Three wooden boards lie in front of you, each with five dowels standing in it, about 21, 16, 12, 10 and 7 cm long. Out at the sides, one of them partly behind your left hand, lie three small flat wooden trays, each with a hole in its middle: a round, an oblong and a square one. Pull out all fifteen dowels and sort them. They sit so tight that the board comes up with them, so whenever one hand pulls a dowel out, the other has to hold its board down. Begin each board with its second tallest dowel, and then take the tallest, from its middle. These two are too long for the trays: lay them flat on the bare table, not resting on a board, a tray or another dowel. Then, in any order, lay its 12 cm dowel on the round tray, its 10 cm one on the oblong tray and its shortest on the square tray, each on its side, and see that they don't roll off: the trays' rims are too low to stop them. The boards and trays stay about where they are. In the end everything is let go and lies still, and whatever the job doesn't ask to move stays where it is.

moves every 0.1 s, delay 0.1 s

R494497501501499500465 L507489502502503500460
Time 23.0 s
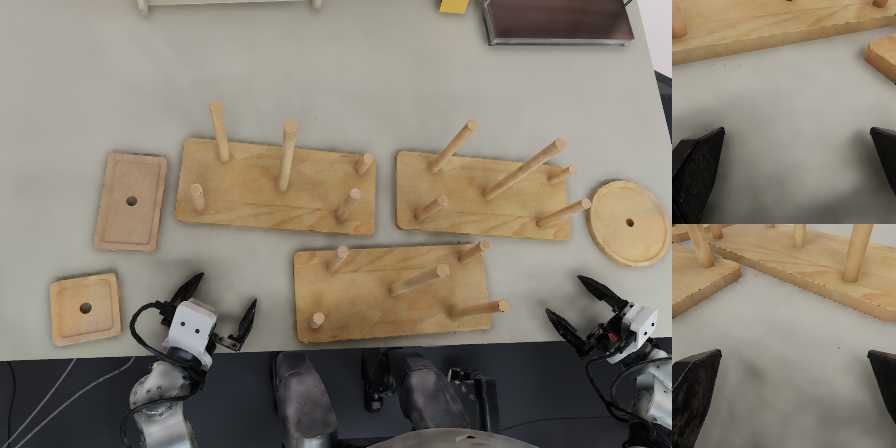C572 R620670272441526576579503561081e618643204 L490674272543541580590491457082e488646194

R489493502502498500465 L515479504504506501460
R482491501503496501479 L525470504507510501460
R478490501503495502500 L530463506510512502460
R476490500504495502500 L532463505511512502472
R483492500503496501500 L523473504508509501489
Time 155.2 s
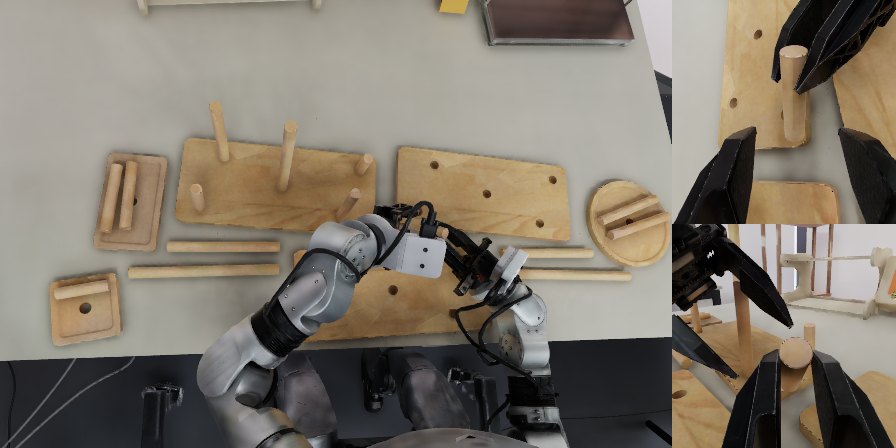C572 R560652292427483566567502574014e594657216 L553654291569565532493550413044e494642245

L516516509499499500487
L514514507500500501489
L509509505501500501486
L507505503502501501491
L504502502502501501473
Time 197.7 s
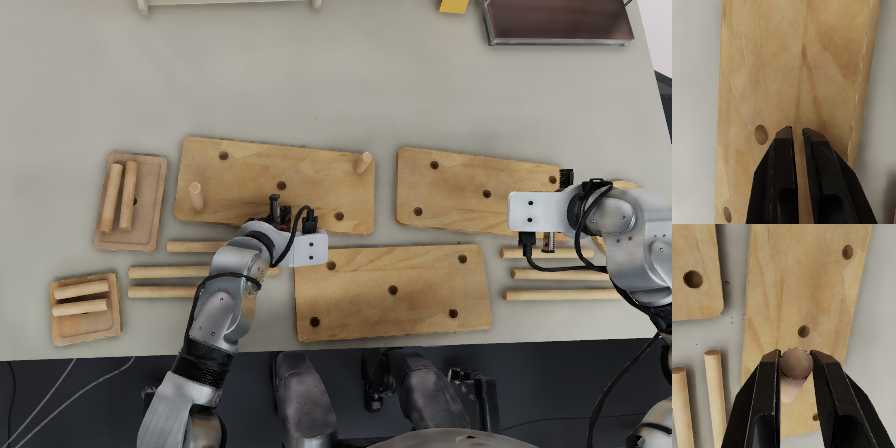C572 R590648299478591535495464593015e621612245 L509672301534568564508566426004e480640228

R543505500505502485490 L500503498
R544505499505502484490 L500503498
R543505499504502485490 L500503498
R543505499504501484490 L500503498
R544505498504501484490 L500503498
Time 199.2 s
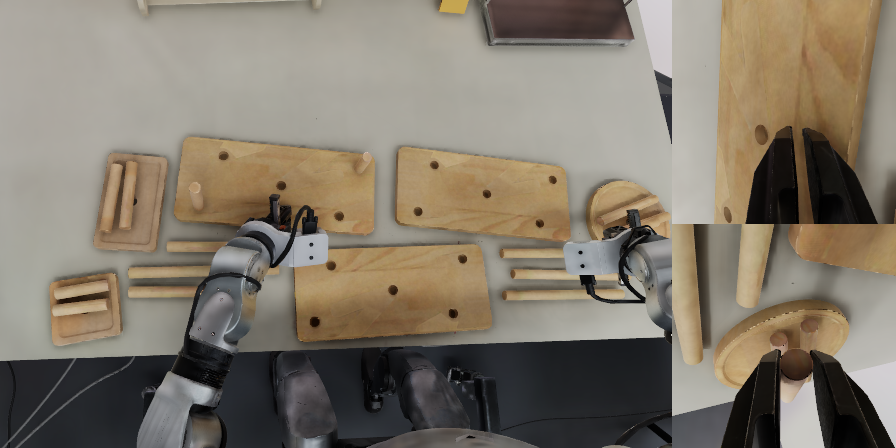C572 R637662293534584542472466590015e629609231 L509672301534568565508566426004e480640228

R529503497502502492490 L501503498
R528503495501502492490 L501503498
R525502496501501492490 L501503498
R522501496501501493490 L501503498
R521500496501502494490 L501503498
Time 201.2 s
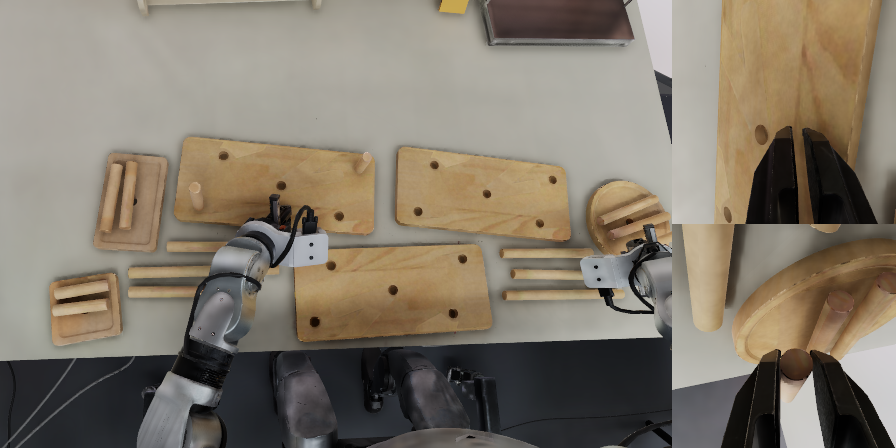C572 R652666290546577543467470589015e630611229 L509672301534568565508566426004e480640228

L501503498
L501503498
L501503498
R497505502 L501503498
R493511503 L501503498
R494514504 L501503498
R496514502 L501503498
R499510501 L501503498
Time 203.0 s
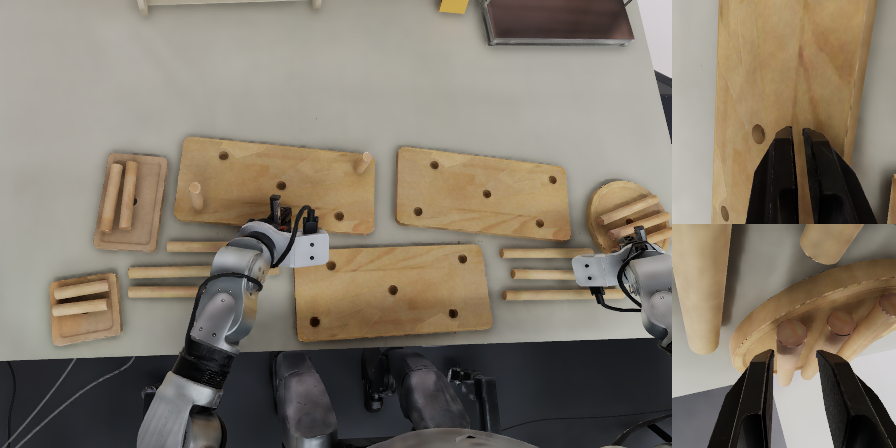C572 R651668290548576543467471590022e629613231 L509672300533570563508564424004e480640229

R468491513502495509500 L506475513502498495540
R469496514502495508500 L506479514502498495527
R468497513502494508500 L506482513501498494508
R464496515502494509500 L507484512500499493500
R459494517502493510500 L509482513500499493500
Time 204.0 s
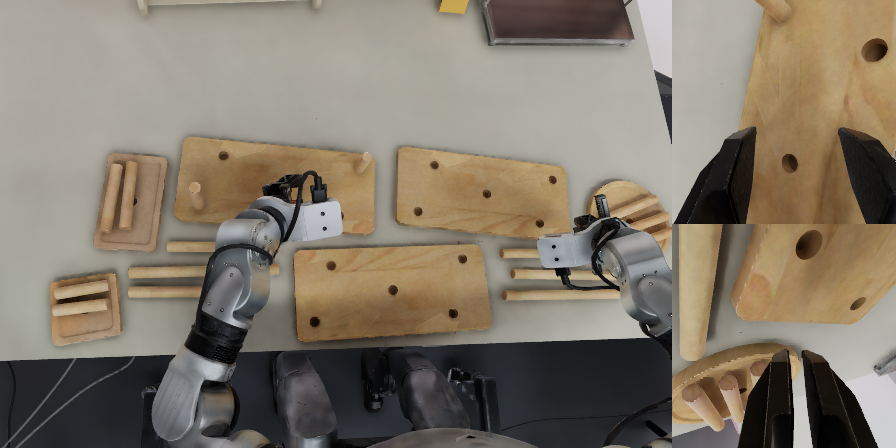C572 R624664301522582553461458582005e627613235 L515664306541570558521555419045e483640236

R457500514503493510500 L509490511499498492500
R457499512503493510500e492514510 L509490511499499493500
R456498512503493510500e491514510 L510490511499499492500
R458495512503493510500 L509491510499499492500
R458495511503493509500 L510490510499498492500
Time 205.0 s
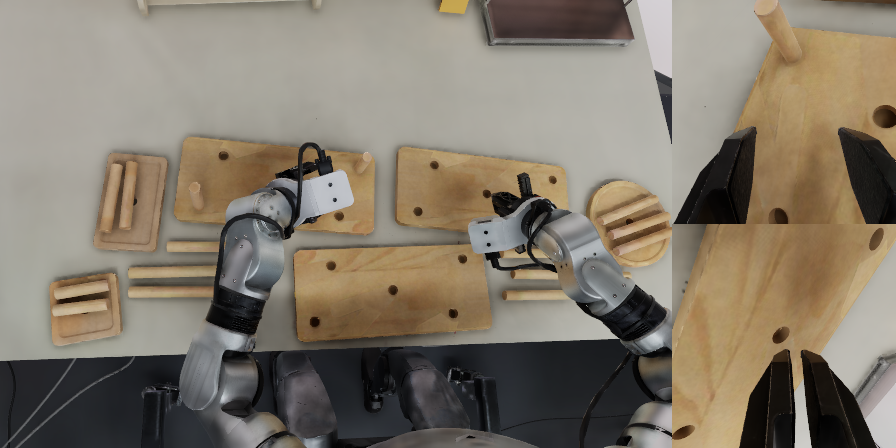C572 R589665309488580559459442570005e619622245 L523665310553569550535536413045e490640243

R456495506503493510500 L510487511500498492500
R456496504503493510500 L510486511499498492500
R456495504503494509500 L510486511499498492500
R456496503504494509500 L510486511499499492500
R454497501504493509500 L511486511499499492500
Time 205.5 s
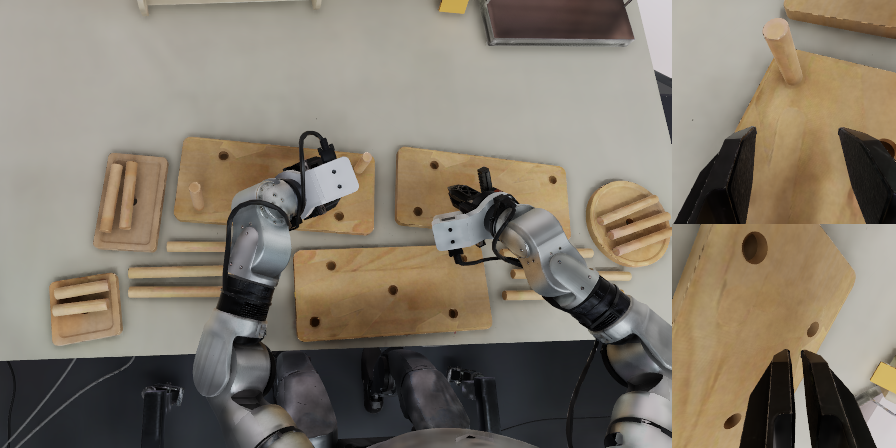C572 R570664311472575560461434564005e613626249 L527665312559567546540525412045e493640246

R456497500503493509500 L510485511499499492500
R456497500503493509500 L511485511499499492500
R456498499504493509500e479513505 L511485511499499492500
R459499498504493508500e480513503 L510485511499499492500
R471497499504495506500 L507485510500499494500
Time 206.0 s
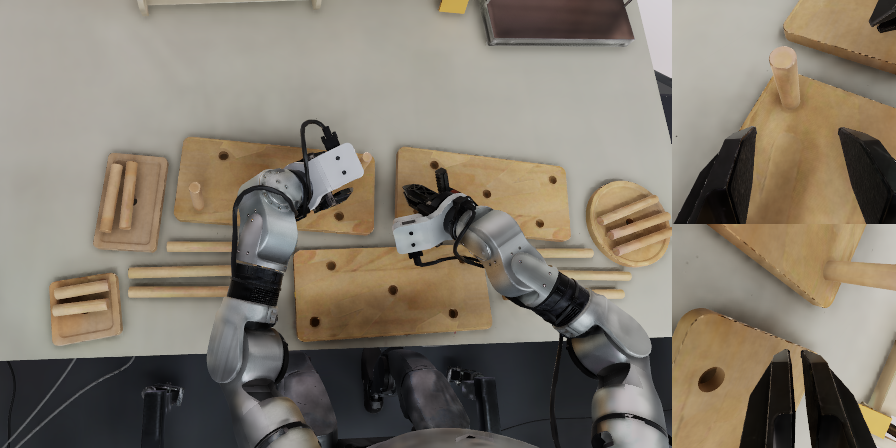C572 R552666311458569559464428559005e605631252 L531664314565564541544513411045e496638250

R476496499503496505500 L507485509501499495500
R476497497502496505500 L508485509502500496500
R476497496502496505500 L508485508502500496500
R479497496502496504500 L506485508503500496500
R481497495502496504500 L506484508503500496500
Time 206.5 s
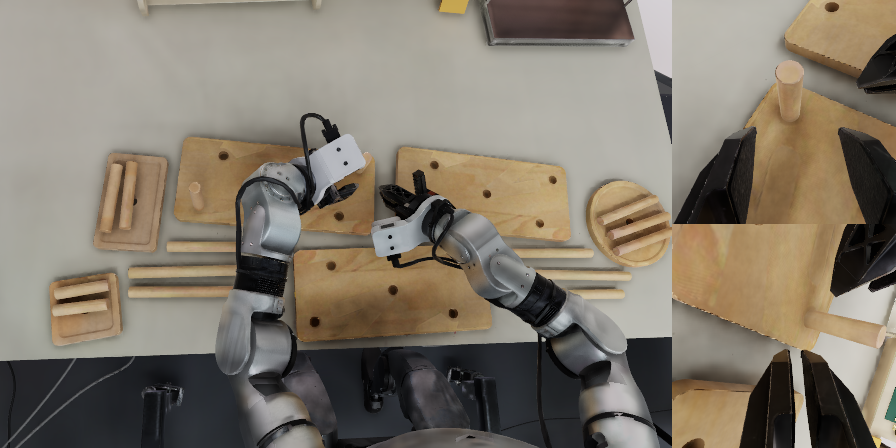C572 R544666310452564560467424556005e600634252 L533664315568562539546506411045e498637252

R483498495501496503500 L506484508503500497500
R483497496501496503500 L506484508504500497500
R483498496501496503500 L506485508504500497500
R483496496502496503500 L506484508504500497500
R485495496502497503500 L505484508504500498500
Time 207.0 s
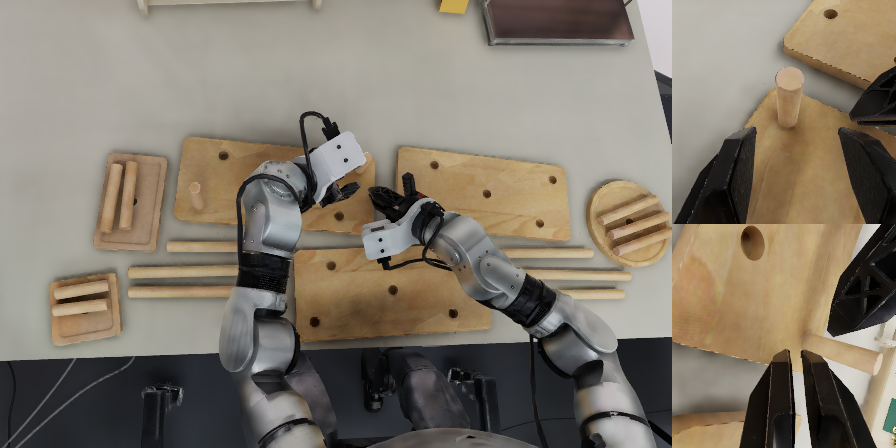C572 R540667310449562559468422554005e598635253 L534663316569561538546503411045e499637253

R488495496501497502500 L505484508505501498500
R490496497501498502500 L505485507505501499500
R491496497501498502500 L504485507505501499500
R491496497501497502500 L504484507505500499500
R492496496500497501500 L503488505504500499500
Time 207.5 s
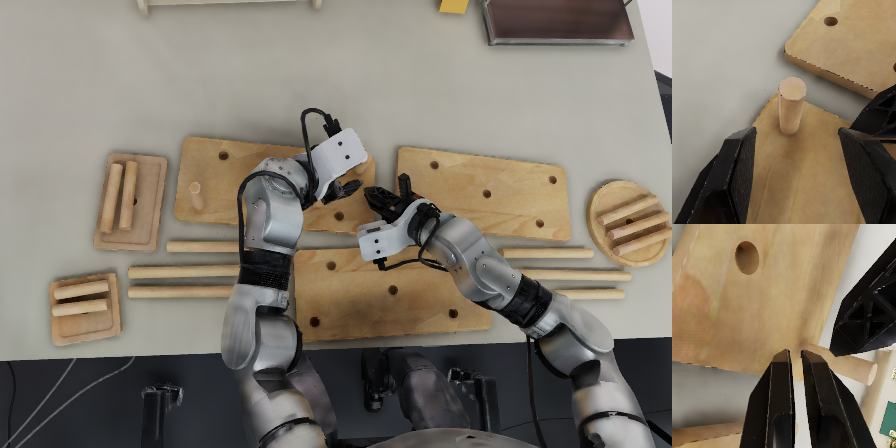C572 R539667310448561559469421553005e597635253 L535662316570560538546503411045e500636253

R493496497 L501493503
R495497498 L500496502
R496498499 L500498502
R497498499
R499499499
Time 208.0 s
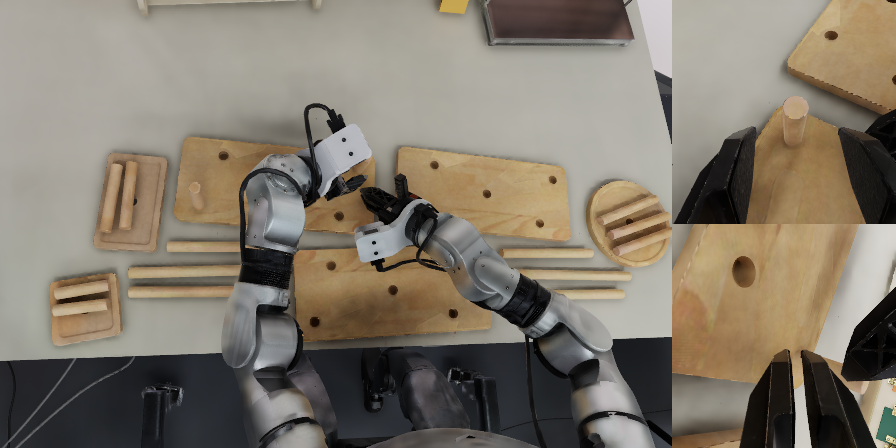C572 R537666309446560559468421552005e597635253 L535659317571558540546505411045e500635254

R500499500
hold
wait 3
R501507501 L505505504500500500495
R500513502 L510511508500500499495
R500517500 L511513508499500500487
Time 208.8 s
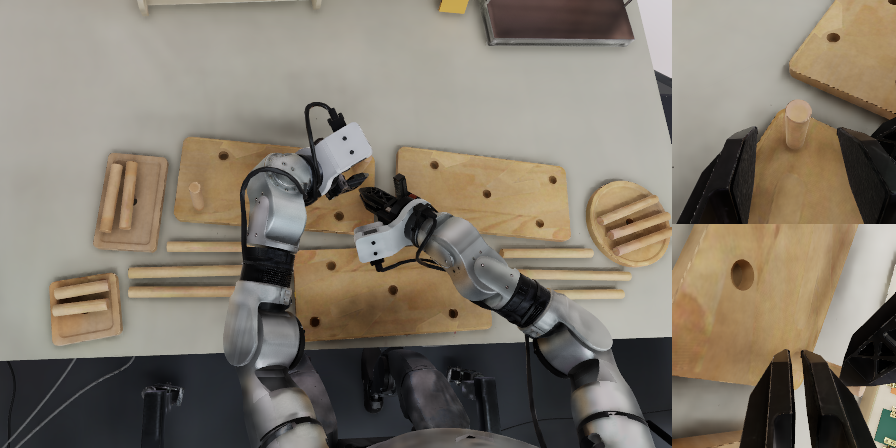C572 R537666309446560559468421552005e596635253 L536660318571558540546505411042e501635254

R501519497498500500500 L509514505499500501489
R505521493495501498500 L505511502499500502486
R507524490493501497500 L504508500500501502491
R506520491494501497500 L502504500500501502473
R506518492494501497500 L502502500500501502477
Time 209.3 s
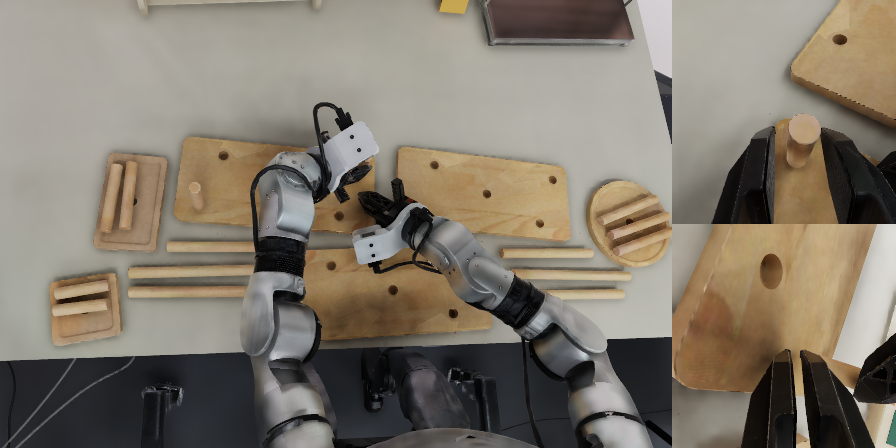C572 R537671309446560559469421553004e596636252 L539663320572557540547503412019e505634256

R505517491494500497500 L502502499500501502486
R505517491494500497500 L502502499500501502486
R505517491494500497500 L502501499501501501486
R511530485490501494500 L505491502504502499490
R517542478485502492500 L508480506507503497490
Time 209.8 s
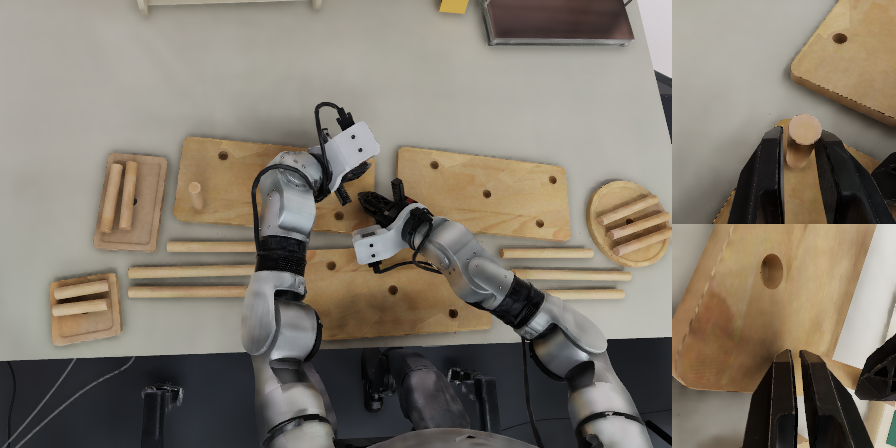C572 R537671309446560559469421553003e596637252 L540664320571558540546504411014e505633257

R519545476484503491505 L508477507507502496490
R517543477484502491505 L508466506507502496490
R517542477485502492505 L508455506507502496490
R517542477485502492506 L508451506508503497490
R516542477485502492506 L504464503
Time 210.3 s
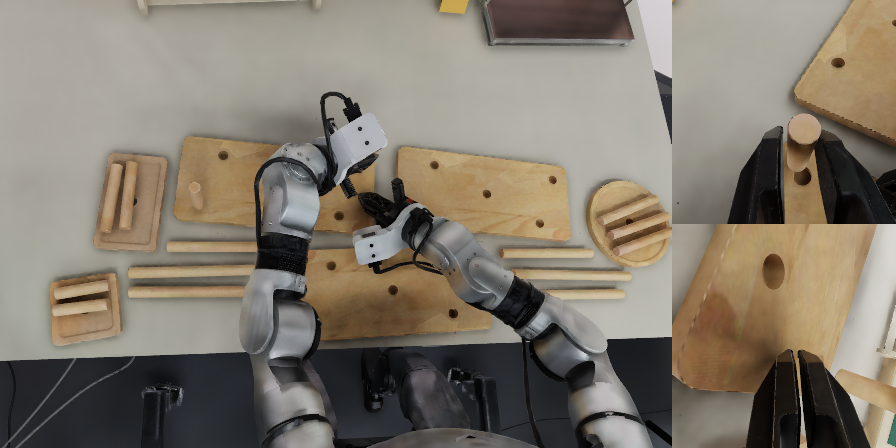C572 R537671309446560558469421553001e596637252 L542654322573554542545509411014e504632257

R516542477485502492506 L484490494499498504490
R517542477485502491506 L471500488500498508490
R516542477485502491506 L475503489500499508490
R512533482488501493506 L477505486500500509490
R508524487491500495506 L471507483499499511490
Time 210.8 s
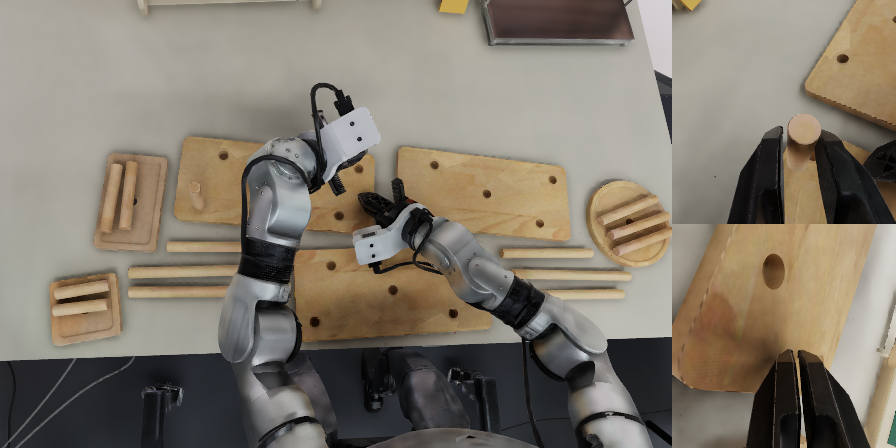C572 R537671309446560559469421553001e596637252 L534650320568559544545514412014e498632255

R504516492494500497506 L464509480500498513490
R505517491494500497506 L477504486500499509490
R504512494496501498506 L477503485500499509490
R501507496498500499506 L470504482499498510490
R499502498500500500506 L462506478499497513490
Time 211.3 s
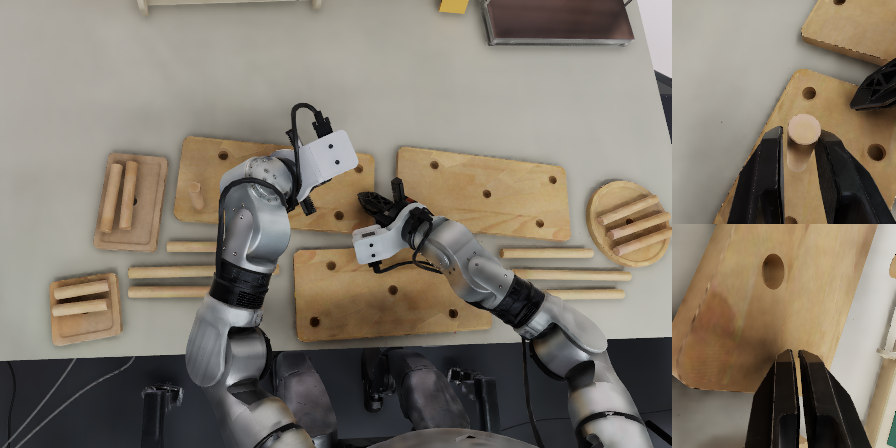C572 R537671309446560558469421553002e596636252 L522653312557569544543521412014e490634249

R499502498500500500505 L475502486500498509490
R499503498 L474500486501497509490
R499504497 L468501483500496510490
R500504497 L460502479500495513490
R500504497 L473499486500497509490
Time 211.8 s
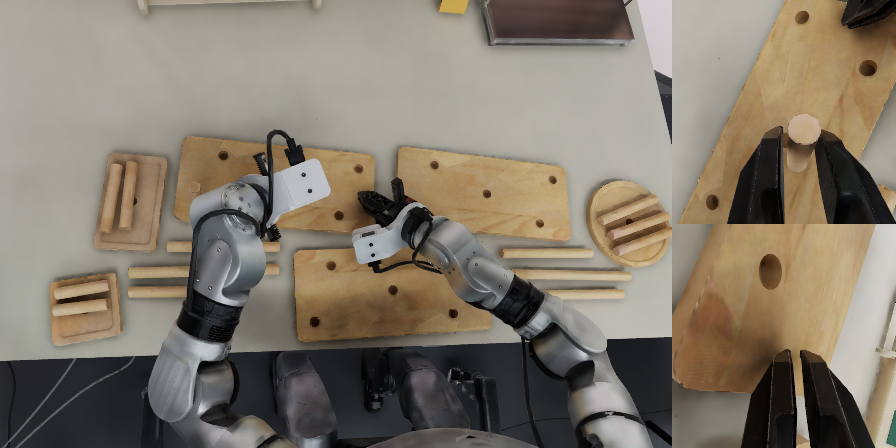C572 R537671309446560559469421553004e596636252 L509656304543578545540528413014e482633241

R500504497 L473498486500497510490
R500504497 L468499482499496511490
R500504497 L460501477499495514490
R500504498 L461499477499495515490
R500503498 L461498478499495516490
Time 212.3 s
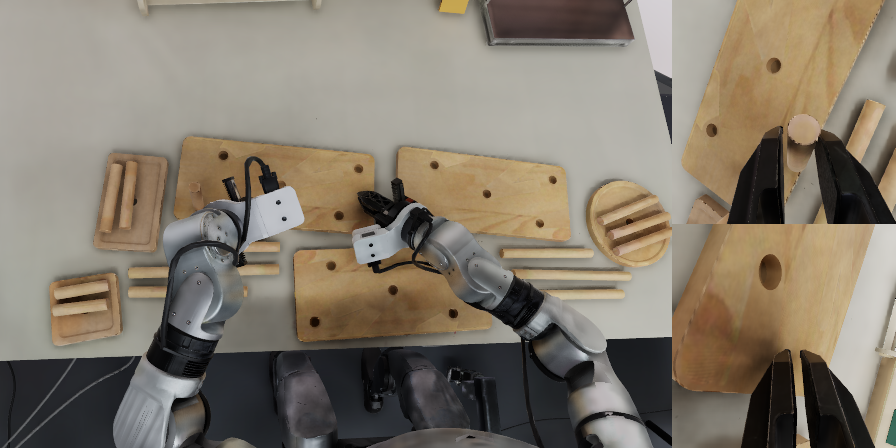C572 R537671309446560559469421552004e596637252 L497657295527586544537533413014e476630233

R501503498 L465497481499495515490
R501503498 L465498481499495515490
R500503498 L462498479498495517490
R500503498 L466497483498495515490
R501503499 L466494484499495516490
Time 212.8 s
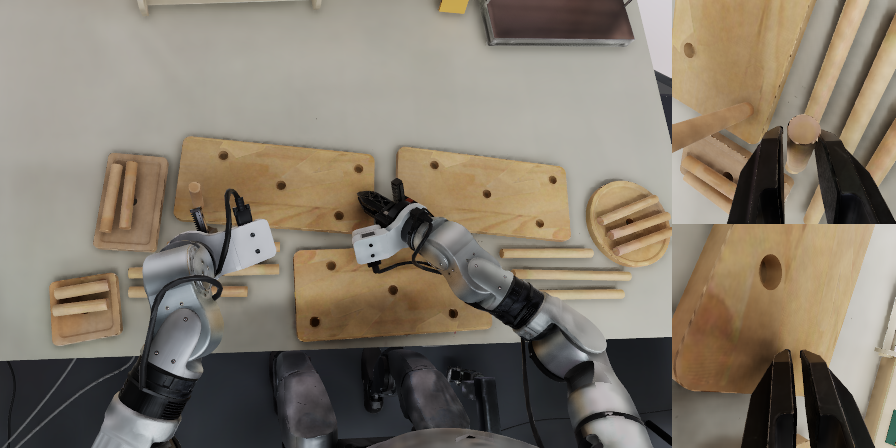C572 R537671309446560559469420552004e596637252 L483659285504592540532537413014e471625224

R501503499 L463495482498494517490
R501503499 L468495485498495515490
R501502499 L467493486499495516490
R501502499 L463494482497494518490
R501502499 L469493486498495515490
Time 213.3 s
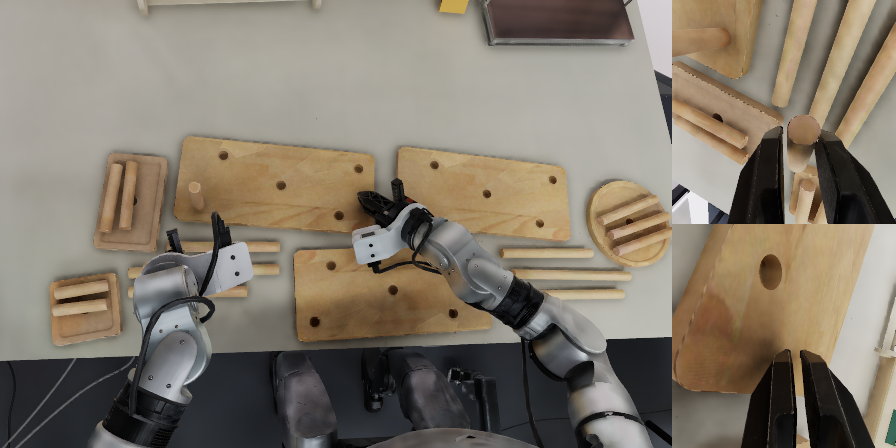C572 R537671309446560559469420552004e596637252 L471660277483593534527537411014e469619218

R500502499 L470493488499495516490
R500502499 L466498483497494518490
R501502499 L469498485497495516490
R501502499 L470500485498495515490
R501502499 L470503483498496515490
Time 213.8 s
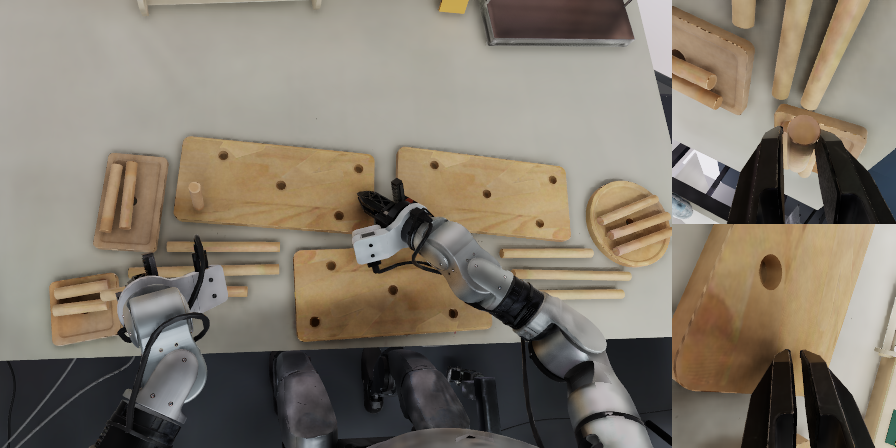C572 R537671309446560559469420552004e596637252 L461661269462589526523536410014e469616214

R500502499 L469504480497495516490
R500502499 L478499489499497511490
R501503499 L481499490499497510490
R501503499 L482502488498498509490
R501502499 L482502486498497509490
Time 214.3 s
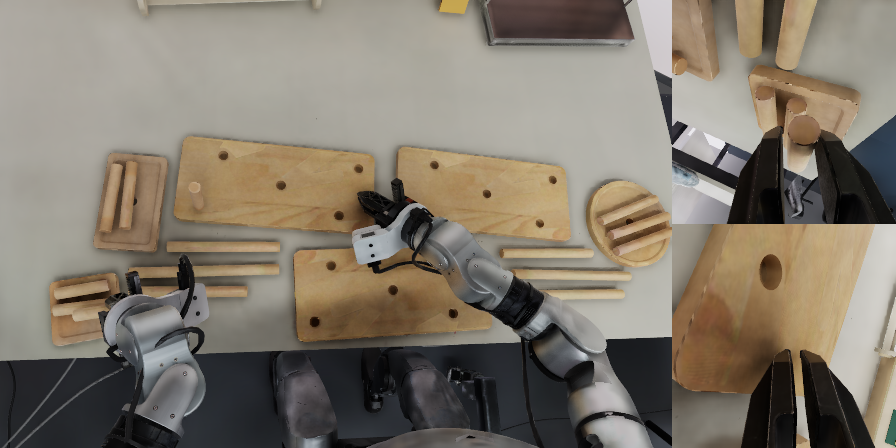C572 R537671309446560559469420552004e596637252 L453664263449583522520536409014e469615211

R501502499 L484501488498498508490
R501502499 L485500491499498507490
R501502499 L486500491499498506490
R500502499 L487500491499497506490
R500502499 L487500491498497506490e500495500
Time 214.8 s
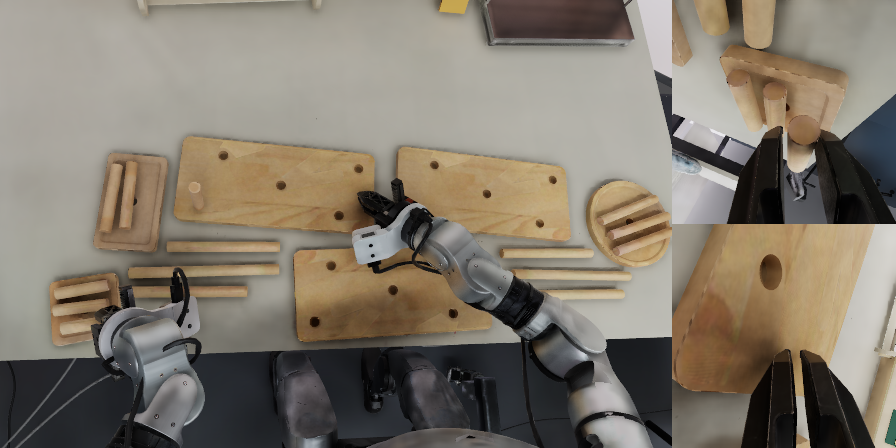C572 R537671309446560559469420552004e596637252 L450666259443580519518535408014e469615209

R501502499 L487500491498498507490
R501502499 L488499492499498505490
R501502499 L491499494499498504490
R501502499 L492497497500498503490
R500502499 L492496498500498503490
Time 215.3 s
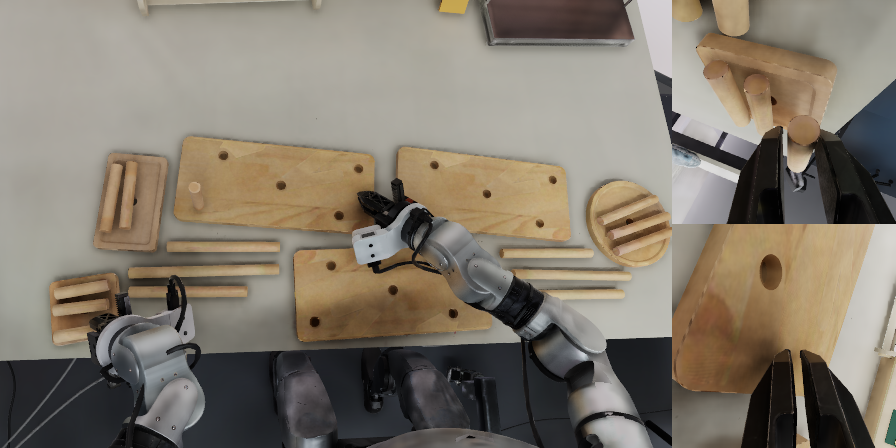C572 R537671309446560559469420552004e596637252 L448667257440578518517534408014e469615209

R500502499 L492496497500498503490
R501502499 L492496497500498503490
R501502499 L494496499
R501502499 L496497500
R500502499 L498498500
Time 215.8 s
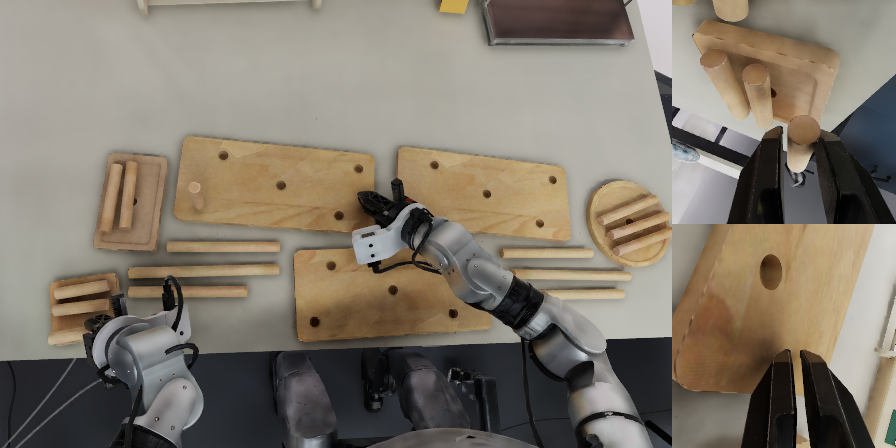C572 R537671309446560559469420552004e596637252 L446666257438577517518535408014e469614209

R500502499
R501502499
R501502499
R501502499
R501502499
R500502499 L499506501
R500502499 L499511503
R501502499 L499514503
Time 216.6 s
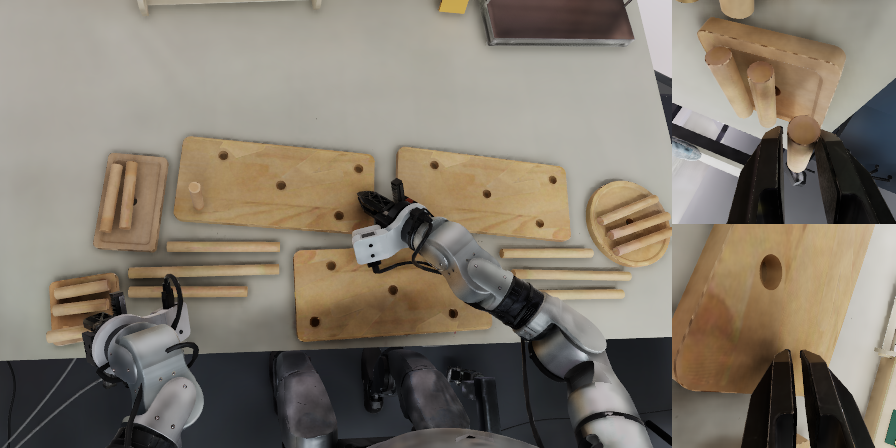C572 R537671309446560559469420552004e596637252 L446666258438576518517536408014e469615209

R501502499 L500516500498500501490
R500502499 L500512499
R500502499 L500508499
R501502499 L500506498498500500514
R501502499 L501504500
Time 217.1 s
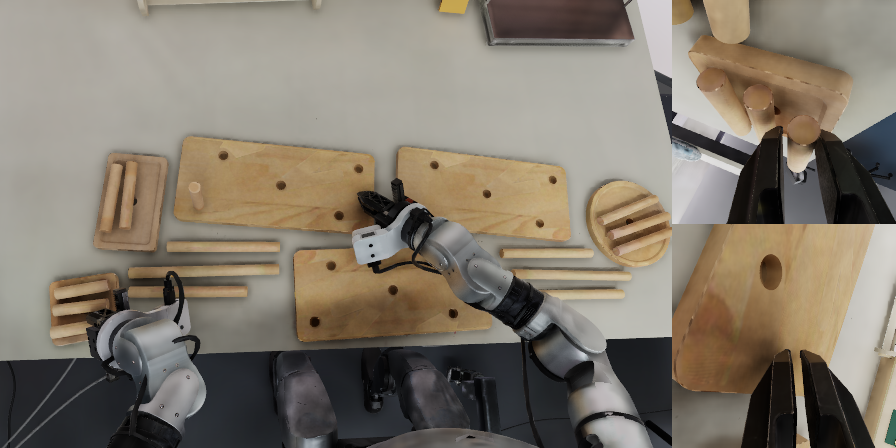C572 R537671309446560559469420552004e596637252 L445670259436575517517535408015e469618211

R501502499 L502502499
R501502499 L502501499500501499495
R499498500 L502498499500501499494
R498494501501499500500 L502494502
R499486501 L504488498
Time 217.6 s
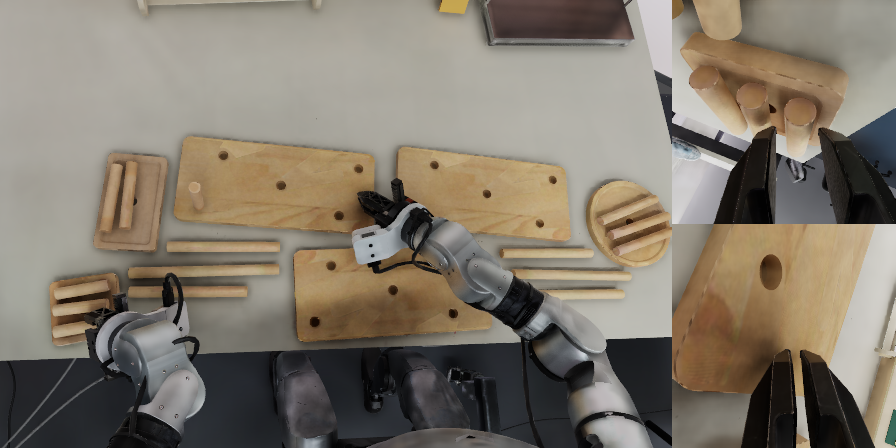C572 R537671309446560559469421552004e596637252 L445670258436575517517535408022e469617211

R498477501 L504484493500500497500
R492476503502500503500 L509483506503499492500
R486475508504500505500 L513483524508498486500
R482477510504500505500 L517485531510498482500
R480479509503500505500 L517487526508497480500
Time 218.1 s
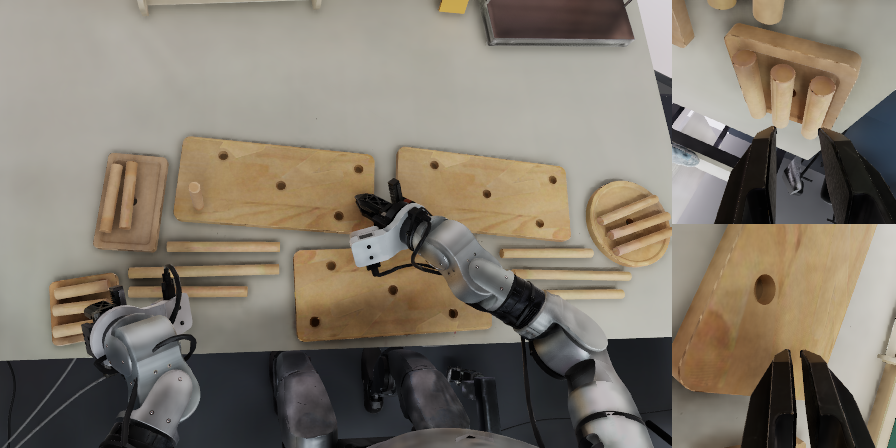C572 R535668307446563555467423555004e595636253 L448663261443580519521537409022e469613210

R481481508503500505500 L518491524508498478524
R482483508503500505500 L517495523508498478524
R481484507503500504500 L516499521508498478513
R481484507504500504500 L516501521508498478500
R480485507504500504500 L518504518507498477500
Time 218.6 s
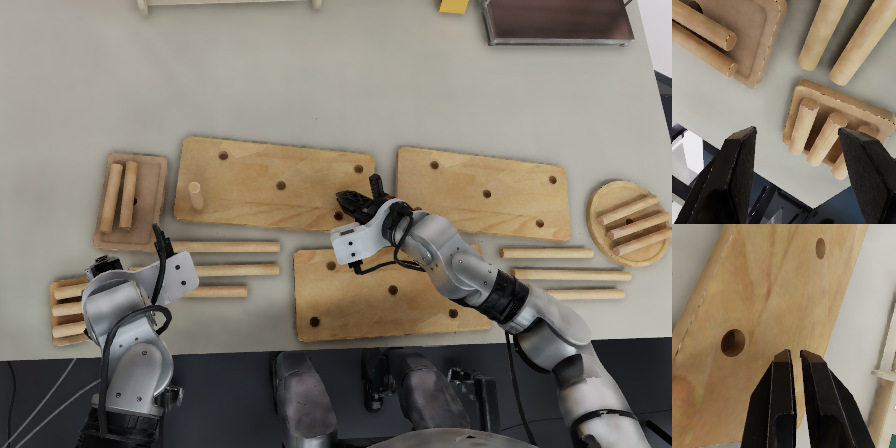C572 R527666307443562553468423556004e589635255 L454659272468590530536541416045e469616214

R481486506503501504500 L519502519507498478500
R481487506503501504500 L519501519507498478500
R481487505503500504500 L519500519507499478500
R482487505504500504500 L519499519507498478500
R481488504504500504500 L520498520508498478500
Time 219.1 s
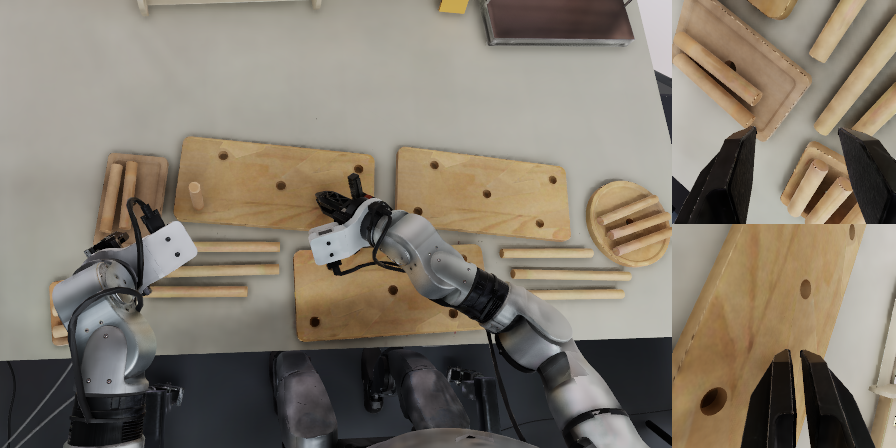C572 R519666306441562552470424557004e582634255 L460658281495592540553536423045e469621218

R480488503503500503500 L520497520507498478500
R481489503503500503500 L520496520507499478500
R482490503503500503500 L520494520507499478500
R482491502503500503500 L520494520507499477500
R487489504504500503500 L515495513504499485500
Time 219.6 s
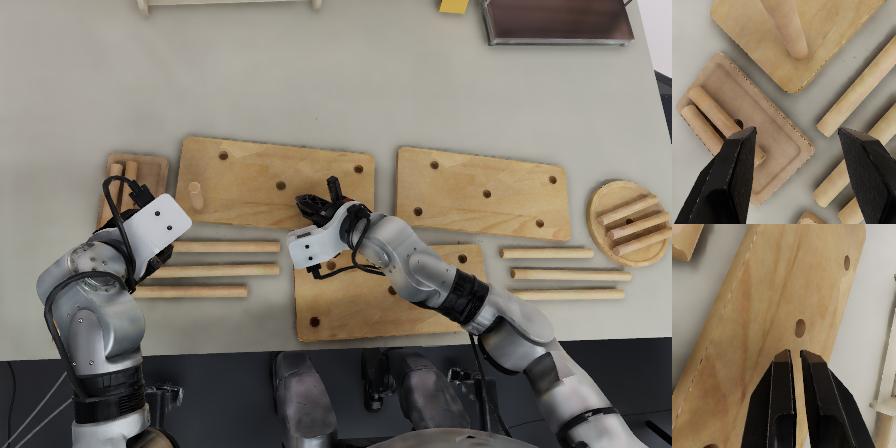C572 R512666305440562550471424558004e576633255 L467657290521584550567525430045e471625224

R489490504504501502500 L513494512504500486500
R488491503504500503500 L513492512503500487500
R488492503504500502500 L514490514505500486500
R491490504504500502500 L511494508503501490500
R491489503504500502500 L510494507503502491500
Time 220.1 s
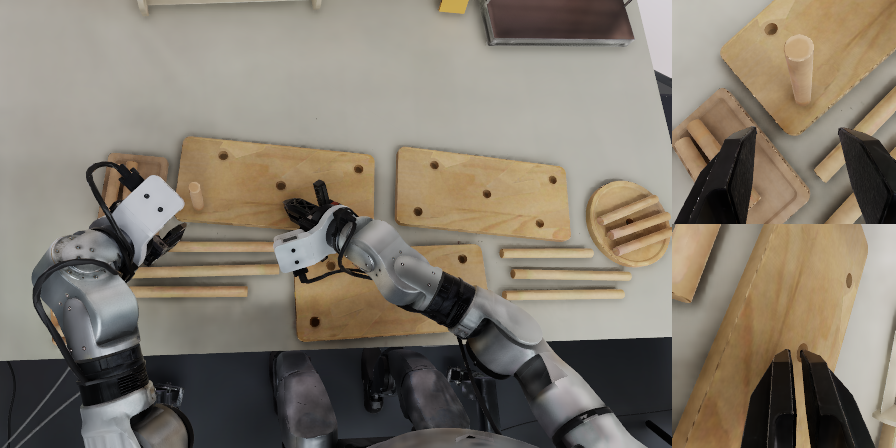C572 R508667303439562550471424559004e572632254 L471655294534577554573515433045e473627228

R491490503504500503500 L510491509503502492500
R491491503504500503500 L512491510504502491500
R491491503505500502500 L512492508503502491500
R490490503504500502500 L512492508503502491500
R491489504505500502500 L510491508503502493500
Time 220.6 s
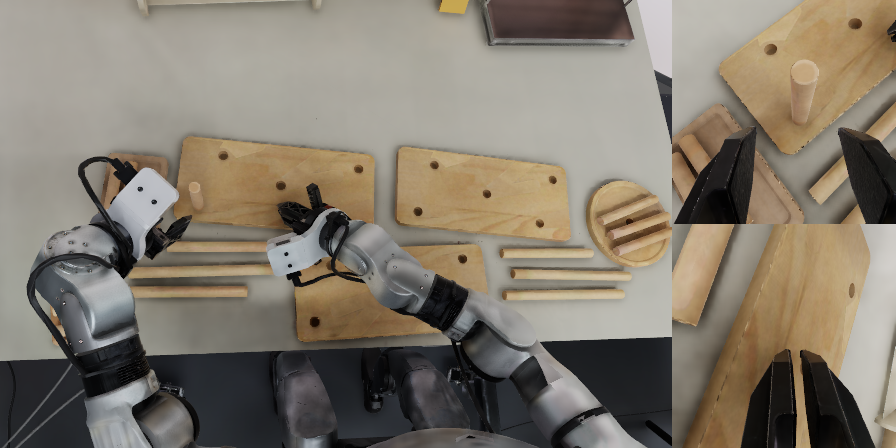C572 R505668302439562549471425559004e570632253 L473653297542571557575508434045e474628230

R494489505504500502500 L509494506503502495500
R496489505504500503500 L508496504502502497500
R496489505504499503500 L508495503502503498500e498496499
R495488505504499503500 L507495503502503499500e498496499
R496488505504500503500 L507496503502503499500
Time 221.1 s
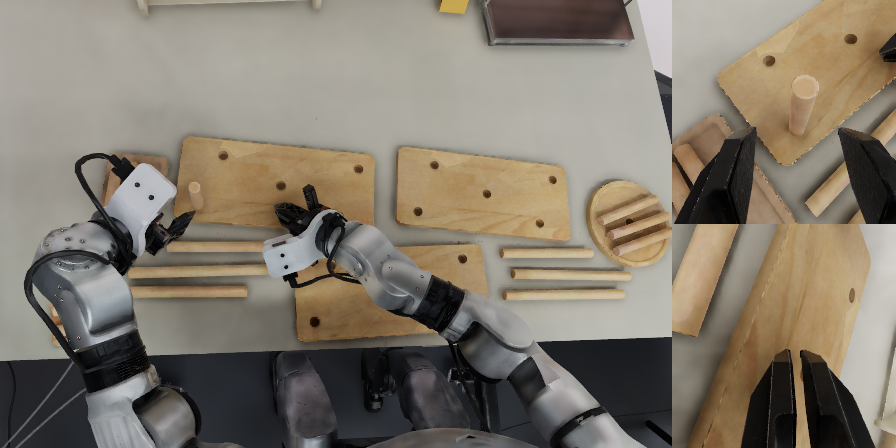C572 R504668302439562549471424558004e569632253 L474653298545569557575505434045e474628232

R498491505503501502500 L505496503
R499495503 L503497502
R499496502 L502498501
R499498500
hold
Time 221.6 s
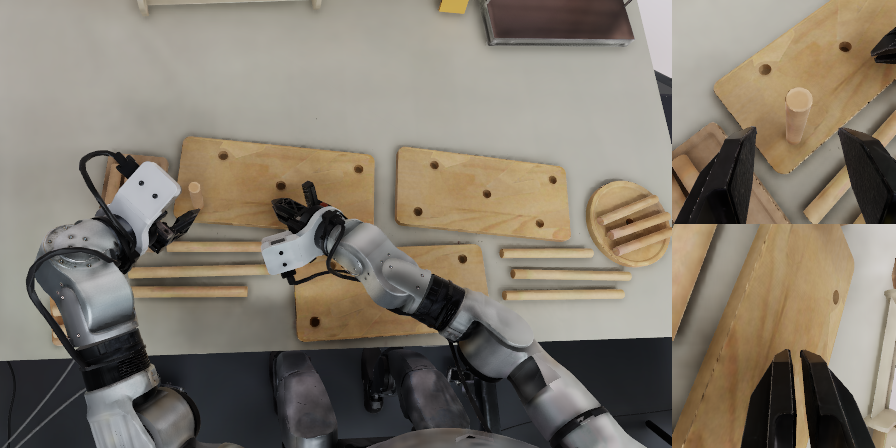C572 R504666303438559551473422556004e569631253 L475652298547567557574505433045e474627232

hold
hold
hold
R500507500 L504505506500500500495
R499513500 L508510511500499499495
R502518500 L508513512500499499487
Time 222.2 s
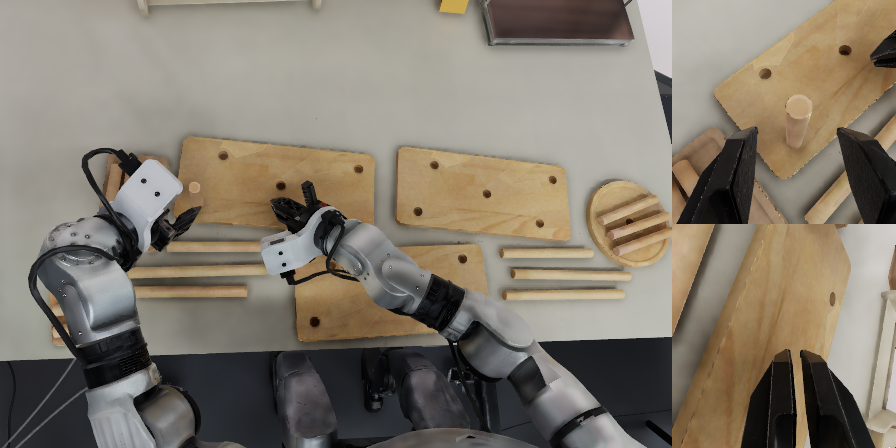C572 R503666303437558552473421556004e568631253 L477652300548566558574505433042e474627232

R502519498499500498500 L506514508499499500489
R506521496496501497500 L503510505499500500486
R510523494494502495500 L502507503499500500491
R509517495495501496500 L501505501499500500474
R508515495495501496500 L501504500499500500477
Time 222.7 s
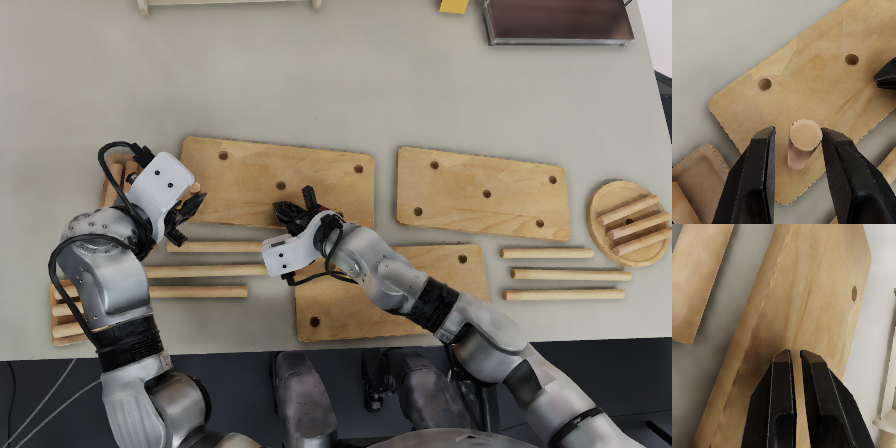C572 R504671303438559552473422556004e567632252 L479655303548566558574505433019e476629235

R507515495495501496500 L500503500499500500486
R507515495495501496500 L500503500499500500487
R508515496495501496500 L500503500499500500487
R515527491491502494500 L502493503503501500490
R524539488487504490500 L503483507506502500490
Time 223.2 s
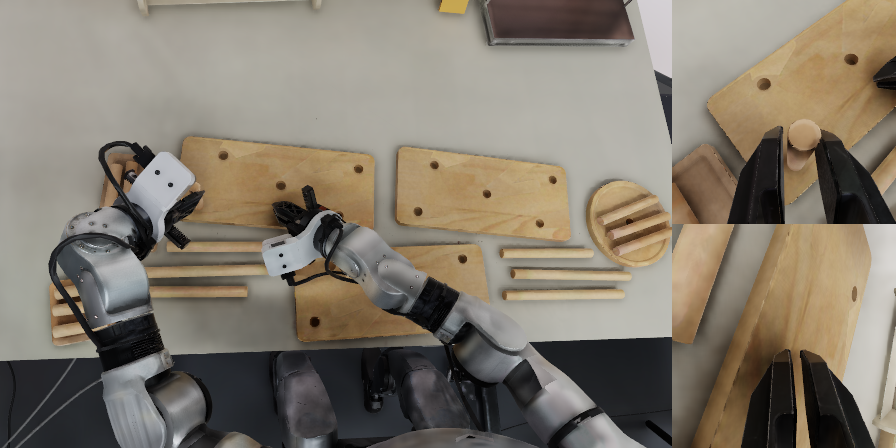C572 R504671304438559552473422556004e567632252 L479655303548566558574504433014e476629236

R522539486486504491500 L503483507507502500490
R521536487487503491505 L502473506506501500490
R520535488487503491505 L502461506506501500490
R520535488488503491505 L502456506506502500490
R521536489488504490506 L502452507509503501490
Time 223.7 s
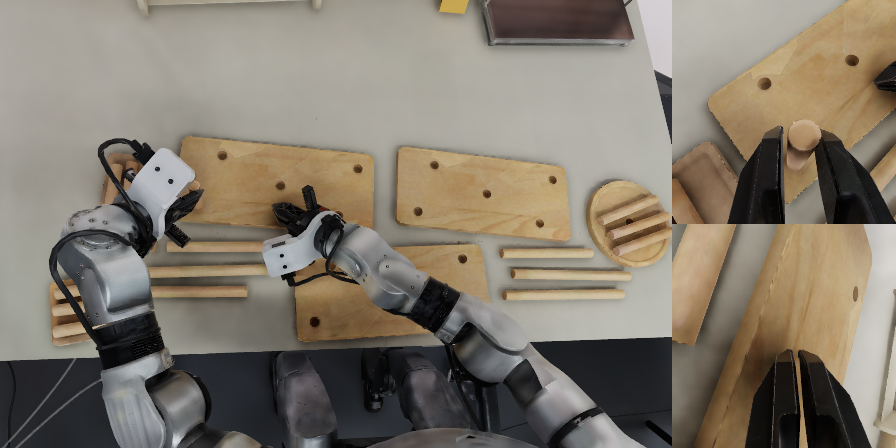C572 R504671303438559551473422557002e567632252 L479652303548567557574504433014e476628236

R520534489489504491506 L501466505507502501490
R522535490489504491506 L500493499
R516527491491503493506 L501496499
R511521493493502494506 L500497499
R509516494495501495506 L500498499
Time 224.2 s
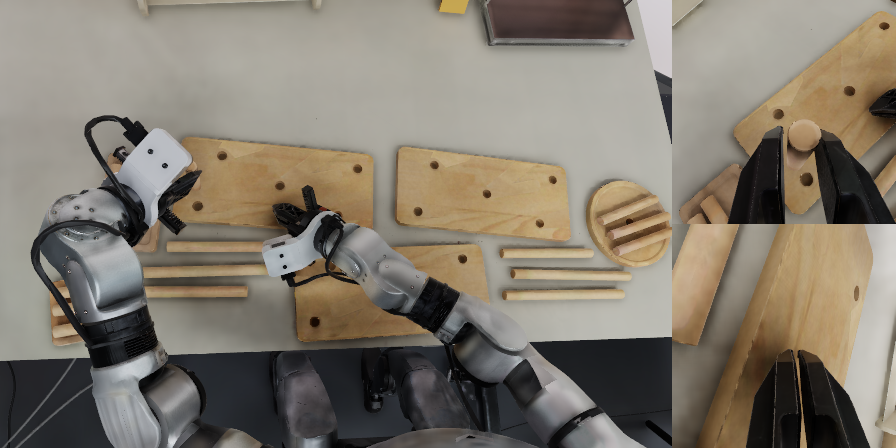C572 R504671303438559551473422557001e567632252 L479642306548563561573510432014e476624237

R508515496496501496506 L500498499
R506514495496501496506
R506512497497501497506
R505510497497500497506
R503508497498500498505 Le498495497
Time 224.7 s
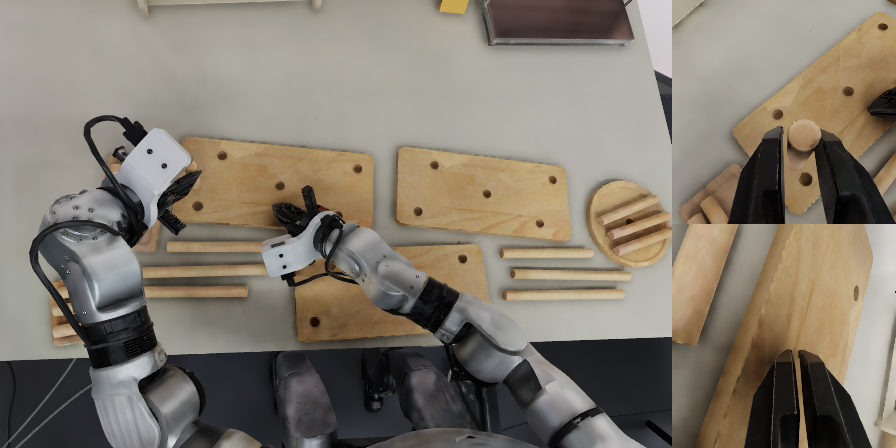C572 R504671303438559552473422557003e567632252 L479642305549563561573509432014e475624237

R503506498499500498505 Le497495497
R501504499499500499505
R500502499500500499500 L501502501
R501503498
R501503498
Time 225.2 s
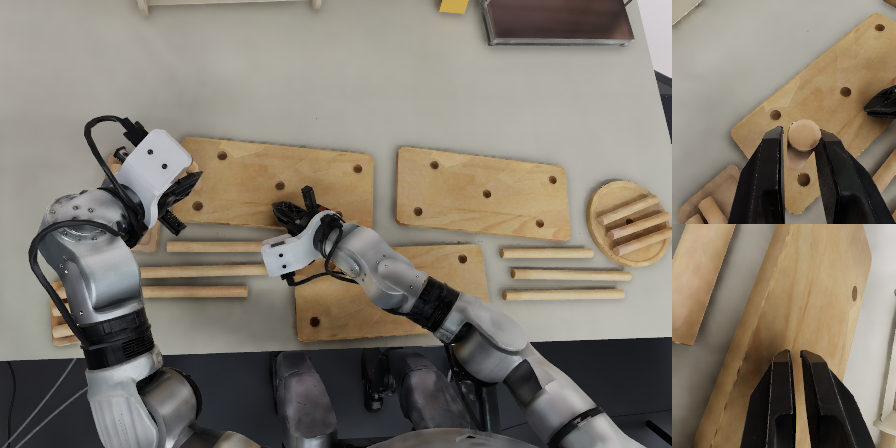C572 R504671303438559552473422557004e567632252 L480642305549563560573509432014e475623236

R500504498
R501504499
R501504498
R501504498
R501503498
